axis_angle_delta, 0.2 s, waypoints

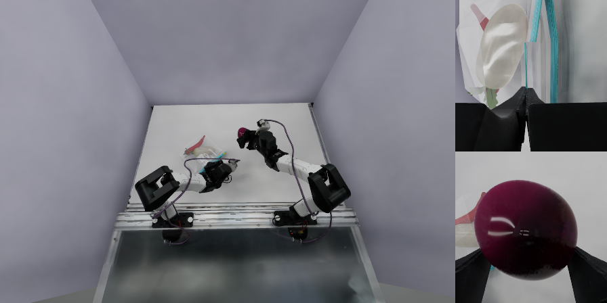R 378 -68 160, 83 46 -32, 29 -85 -45, 75. L 288 125 58, 87 5 -49, -44 -39 -81, 1. Camera -152 13 951, 50 1 -87, -1 -100 -2

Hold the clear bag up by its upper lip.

right position: 0.0 0.0 -0.1; rotation: -0.82 -0.57 -0.07 0.3; gripper: 5.5
left position: 1.5 1.0 5.0; rotation: -0.70 0.71 0.04 18.6; gripper: 0.0
